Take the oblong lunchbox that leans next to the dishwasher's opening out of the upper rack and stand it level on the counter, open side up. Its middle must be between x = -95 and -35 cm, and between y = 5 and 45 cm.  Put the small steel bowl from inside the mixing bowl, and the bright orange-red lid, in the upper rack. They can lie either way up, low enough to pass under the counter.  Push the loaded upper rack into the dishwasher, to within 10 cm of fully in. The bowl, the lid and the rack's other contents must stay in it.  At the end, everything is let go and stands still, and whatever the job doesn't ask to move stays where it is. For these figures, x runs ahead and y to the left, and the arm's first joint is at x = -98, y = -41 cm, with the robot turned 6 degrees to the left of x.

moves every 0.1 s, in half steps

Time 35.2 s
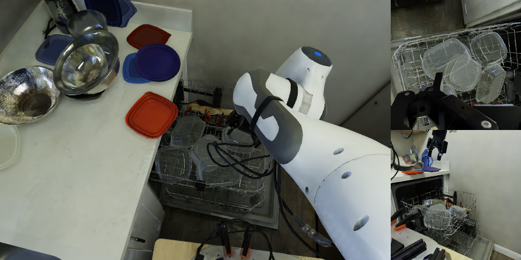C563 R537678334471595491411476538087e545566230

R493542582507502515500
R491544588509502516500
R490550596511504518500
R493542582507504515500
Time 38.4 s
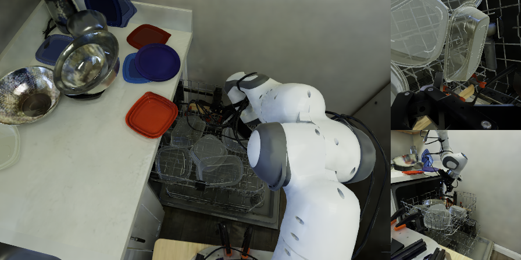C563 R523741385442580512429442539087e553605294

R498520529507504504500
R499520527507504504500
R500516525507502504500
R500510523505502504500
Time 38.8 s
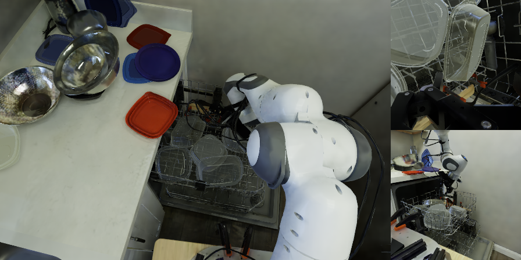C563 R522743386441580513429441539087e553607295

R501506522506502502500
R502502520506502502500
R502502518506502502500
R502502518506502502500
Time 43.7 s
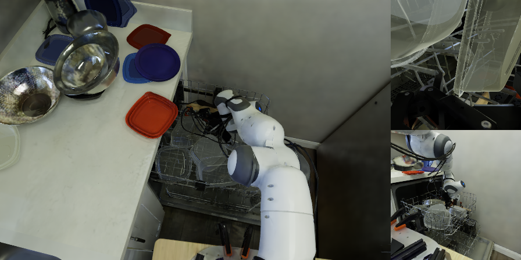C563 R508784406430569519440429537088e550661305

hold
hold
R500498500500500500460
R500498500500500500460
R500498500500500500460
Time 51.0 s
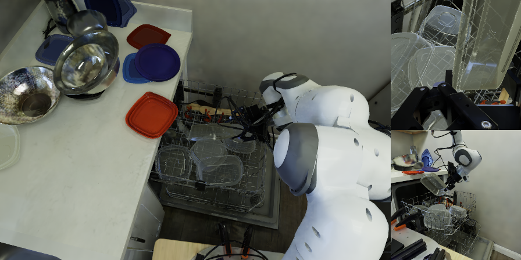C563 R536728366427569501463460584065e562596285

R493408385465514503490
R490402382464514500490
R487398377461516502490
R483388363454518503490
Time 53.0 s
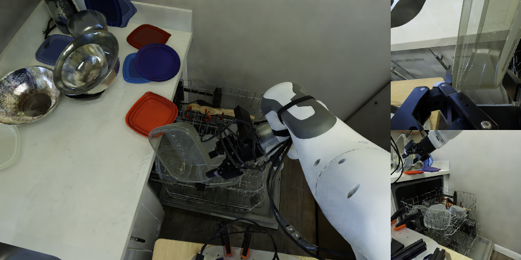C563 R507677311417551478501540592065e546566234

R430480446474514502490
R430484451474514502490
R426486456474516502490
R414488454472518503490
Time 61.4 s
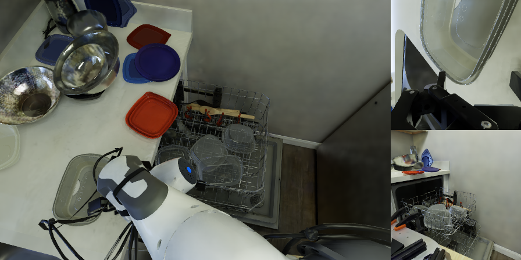C563 R431693282426565484564576515079e531567229

R554422516530480474492
R562404521535478472495
R566412531535476472493
R568428536531474471500
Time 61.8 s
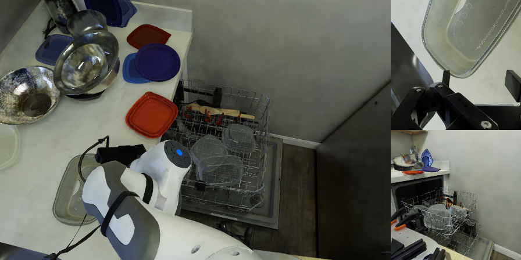C563 R437682288438578488570561536070e535566218

R567454552527472471494
R561474568521470469500
R541486552512478479500
R533498558509480480500
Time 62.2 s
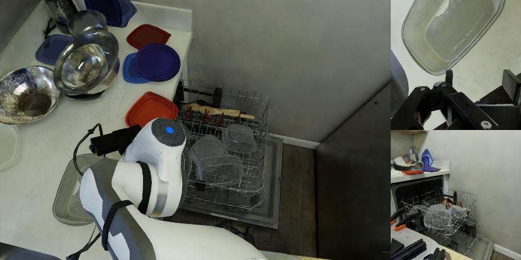C563 R446677297452587492572545554065e535567215

R527506562507476479500e476498553
R520510553505478480500
R518510563505476479493
R518510570508474477493
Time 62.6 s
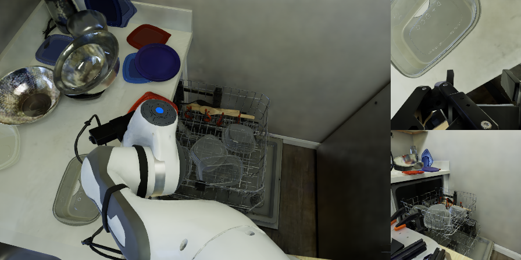C563 R451679308463593494570532564060e533567221

R515508560505476480495
R516510565505476480500
R518510570506474477500
R514510558505478480500
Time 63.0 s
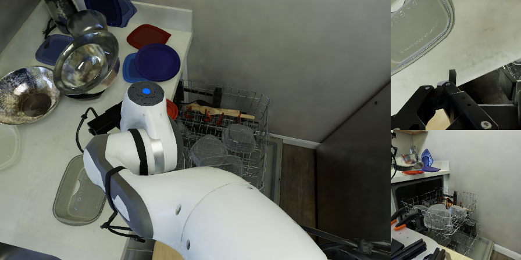C563 R455680319474597497564519575058e532567231

R515510562505478479493
R517512567506476477493
R517510556505478479495
R515510560505478479500
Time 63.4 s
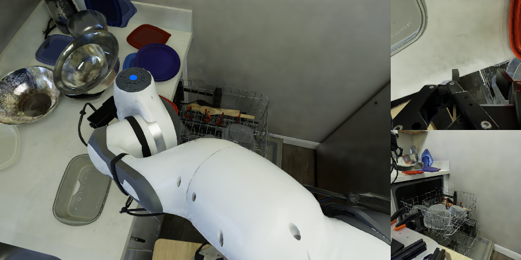C563 R458681330485599501556507583051e533568241

R516510558505478479500
R517508556505480479500
R509506537501486485500
R509506530500488487493
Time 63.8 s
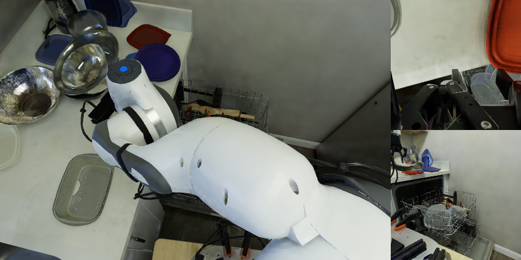C563 R461683339493600505548499588049e533570249

R510506527500490487493
R513504524501490485495
R510504520500492487500
R507504515499492489500
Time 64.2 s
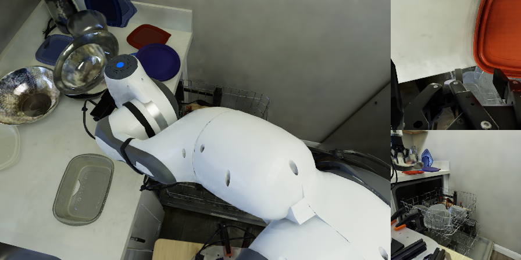C563 R462683343497600507543495590043e534572253

R507504511499494489500
R506504508499494489500
R506504508499494489500
R504504508499494491500
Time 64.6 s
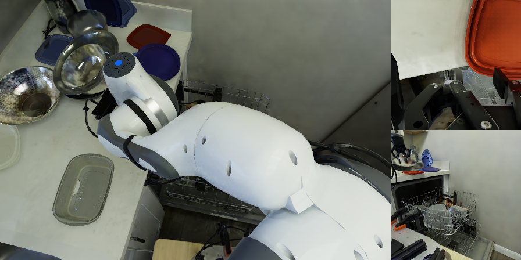C563 R464683347500600509540491591043e534573255

R500502500498496493500
R499502496496498494500
R499502491496498494500
R499500489496500494500e487500495
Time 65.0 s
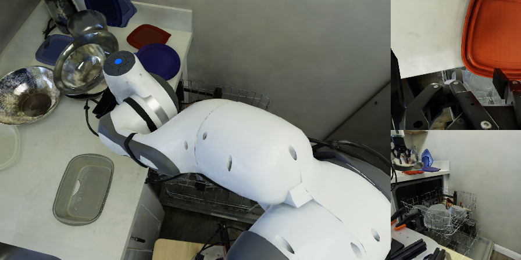C563 R464684348501600509539491592043e534573256

R498500489498498495500e487500495
R496500486498498495500
R496498486
R499496491
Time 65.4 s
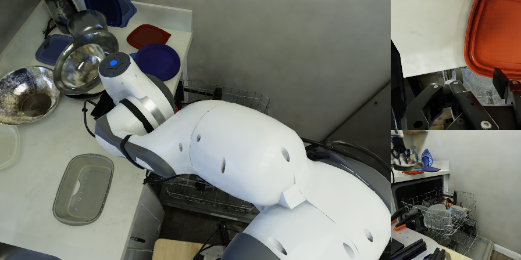C563 R463684347503600509538491592043e533573256

R503496497
R504496499
R503498499
R501498496
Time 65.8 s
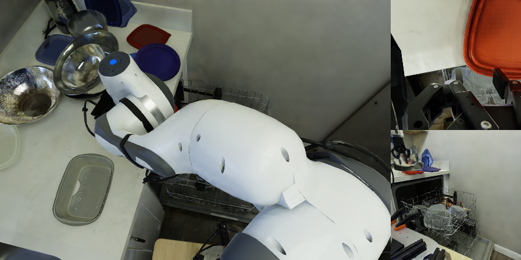C563 R464684347504600508538491592043e532573256

R499498496
R499498496
R499498496
R501498496
hold
R503500497
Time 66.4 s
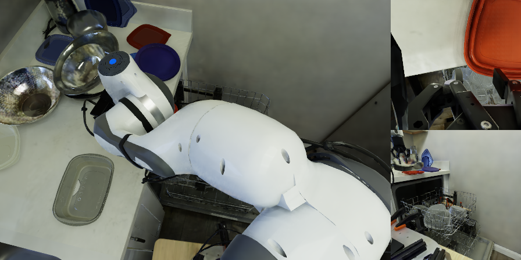C563 R463684347503600508539491592043e532573256

R503502497
R503502497
R503502499
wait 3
R492524506
R482548509
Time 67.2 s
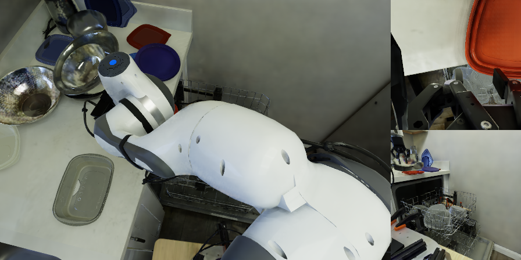C563 R464684346504600508538491592043e532573256

R474568514
R467580522
R468574527
R472568526e473530548
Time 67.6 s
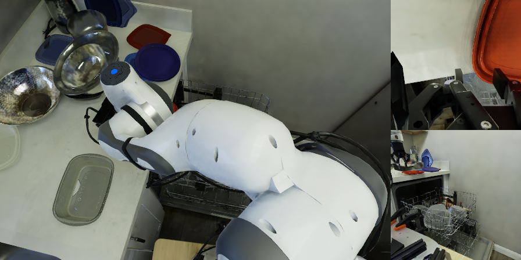C563 R462693346504600506537493593043e531576261

R476556526e472526537
R479544524
R478536520
R479532518
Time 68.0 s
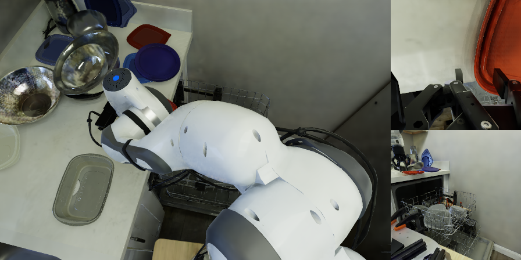C563 R462698347504600507537492593043e529577263

R481526519
R483528518e476516515
R483530518e472516514
R480532514
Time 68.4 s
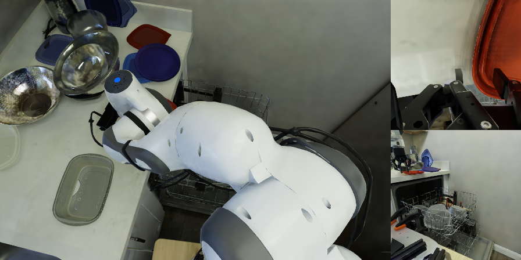C563 R462700348504600508537491592043e527578263

R480530510
R482526511
R483522511
R483518511
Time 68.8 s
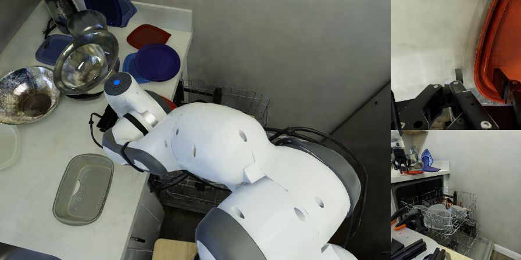C563 R462702348505600508537491592043e526578264

R482516511
R482516509
R485514507
R489510509
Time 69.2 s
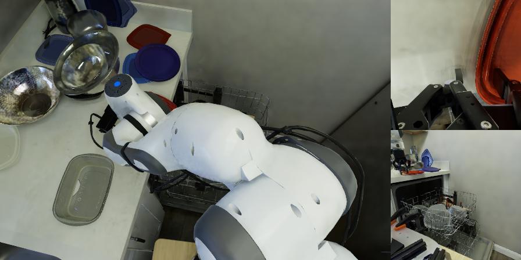C563 R460704348503600508537491592043e526579264

R493504508
R496500507
R499498504
hold
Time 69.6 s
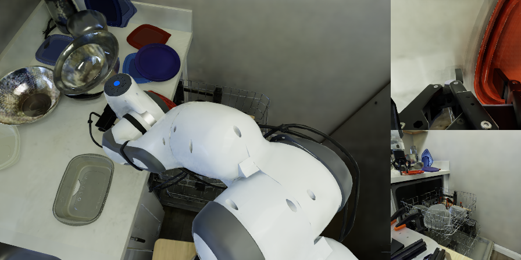C563 R459704349503600508538491592043e525580266

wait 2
R504498499
R504498499
R504500499
R504500499
R504500499
hold
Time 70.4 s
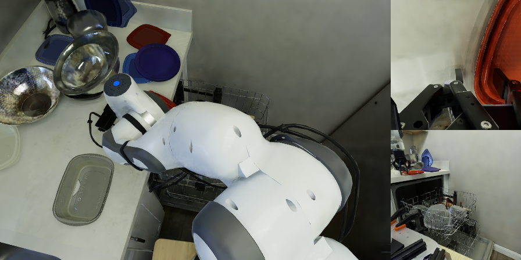C563 R459704349503600508538491592043e525580266

hold
hold
hold
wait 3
R501500496498500499460
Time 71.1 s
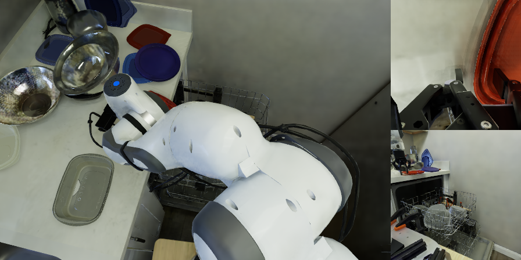C563 R459704349503600509538491592041e525580266

R501500496498500499460
R501498498498500499460
R500498500500500500469
R498498499500500500478
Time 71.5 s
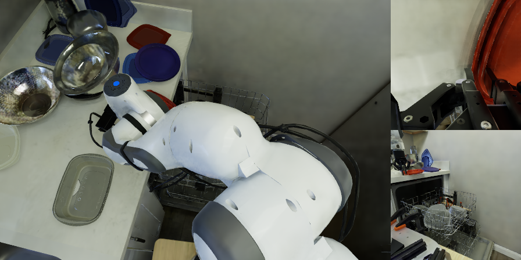C563 R460704349504600508538491592020e525580266

R498498499500500500480
R498498499500500500480
R498498499500500500480
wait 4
R513478494
R527458490
R543420485
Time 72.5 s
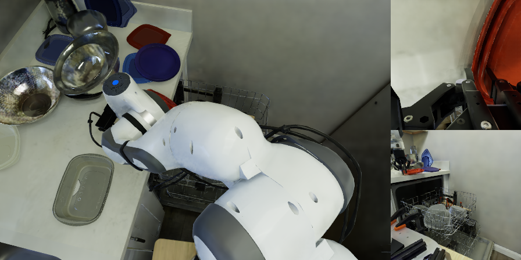C563 R461702349505600508539491592020e526579264

R555388481
R547408480
R534438480
R520476479497496503490
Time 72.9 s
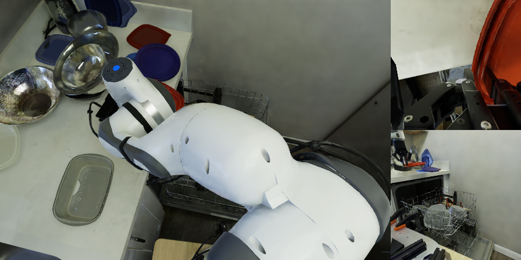C563 R466688349506599510540489591020e529574256

R510502482496496505490
R505510485496496505490
R504506493496496505490
hold
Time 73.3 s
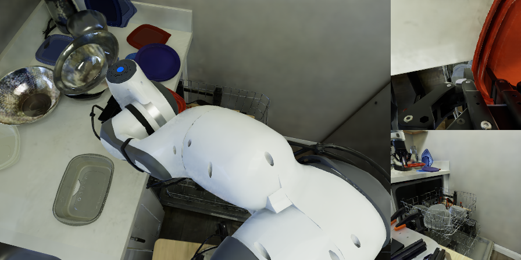C563 R467690346505600507539492592020e530573255

R498494506
R496494505
R496496501
hold
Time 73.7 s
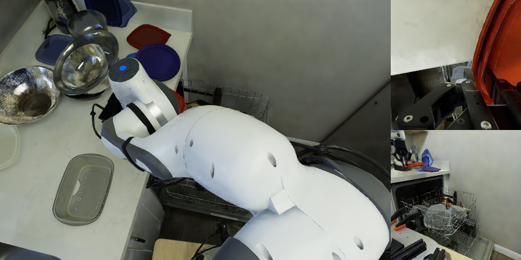C563 R467689347503600508538492592020e530573255

hold
hold
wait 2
R530500512501492498490
R555500523501484498490
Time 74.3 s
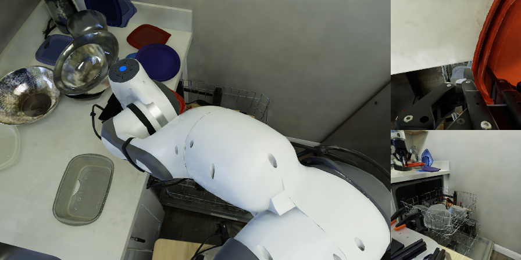C563 R468689347503600508536492593020e531573255

R582500532501476498490
R569498528501482498490
R573498527501480498490
R574498525503478499490
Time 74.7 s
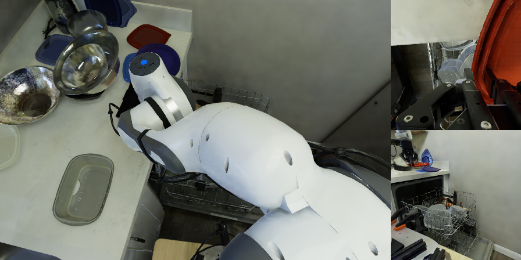C563 R479689352503600508527491596020e533572254

R581498528503474499490
R566498523501480498490
R570498524501478498490
R571498527501476498490
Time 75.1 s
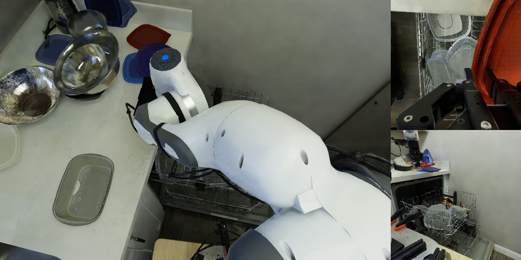C563 R489689355503600509518490598020e535572253

R583500530501472498490
R566500523501480498490
R570500524501480498490
R569500526501476498490
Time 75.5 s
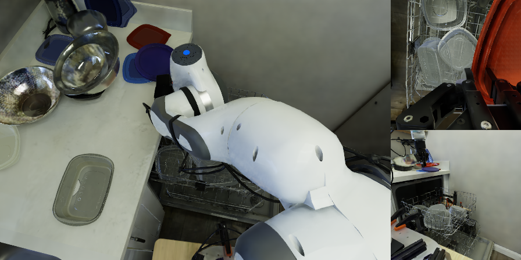C563 R500689360503599510507490599020e537571253

R581498530501472496490
R564498524501480498490
R567502525501478498490
R569504528501474498490
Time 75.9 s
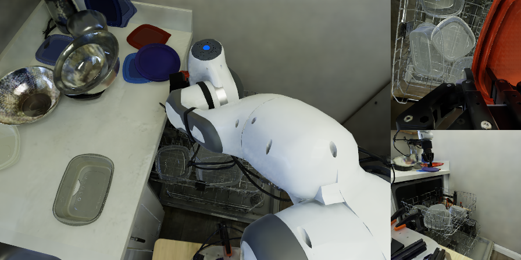C563 R511689364502599511494489599020e540571254

R579508534501470496490
R562508528501478498490
R562520534501474496490
R560530542499468496490
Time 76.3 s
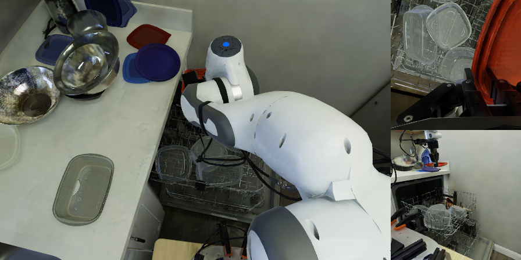C563 R522689368502599513481488597020e542572255

R557538545499466496490
R560552554499462496490
R558560564500458494490
R543554559499464496490
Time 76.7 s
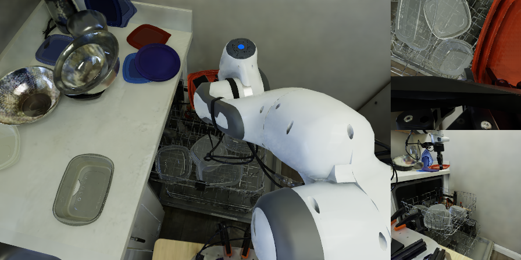C563 R531694372502599514464487592020e544574260

R537564564500462494490
R532572566501458492490
R526564560501464492490
R524574561501460490490
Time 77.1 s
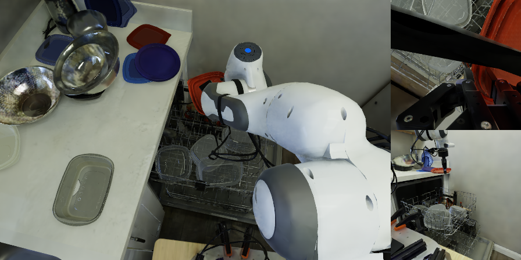C563 R535702378500599515448487585020e546578267

R522582565501458490490
R518572559501462490490
R519580562501460490490
R518586565501458490490
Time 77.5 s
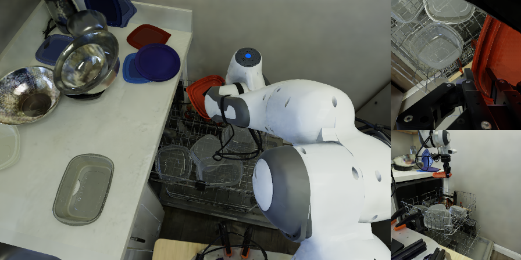C563 R538711384501599517433488574020e548583275

R515576560501464490490
R515582562501460490490
R513588566501458490490
R512576559501462492490
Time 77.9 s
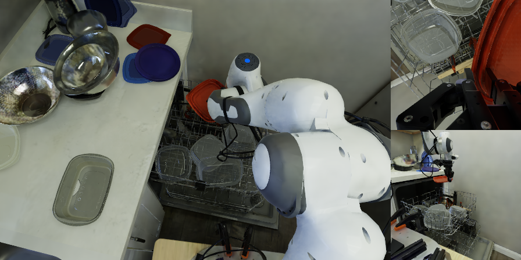C563 R540721390501598518421490560020e551590283

R513584561503460492490
R513588566503456491490
R513578560503462491490e512576557
R513586561503460491490
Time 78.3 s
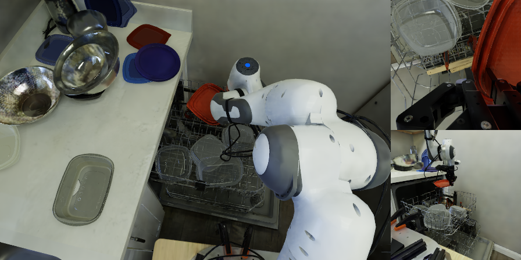C563 R541730395500598519411491545020e553599289

R514590564503458491490
R514580558503462491490
R517588563503460491490
R516594565503456491490
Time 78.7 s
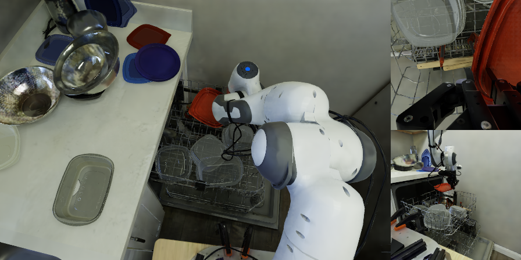C563 R543740401499598520404494528020e555608295

R512582559503462491490
R512590559503462492490
R512596559503462491490
R510590556503466492490
